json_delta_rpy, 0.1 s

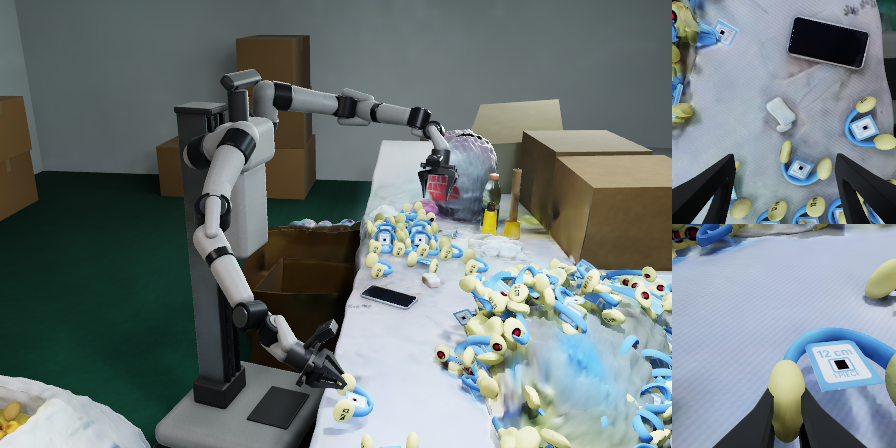R 514 -547 58, 88 11 -47, 14 -99 3, 13. L 559 123 284, 0 -36 -93, -100 0 0, 63. Camera 881 -1586 820, -33 88 -34, 94 35 0

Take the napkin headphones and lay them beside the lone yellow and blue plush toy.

{"right": {"position": {"x": 0.5, "y": 0.0, "z": -2.2}, "grip": 0.08}, "left": {"grip": 0.71}}
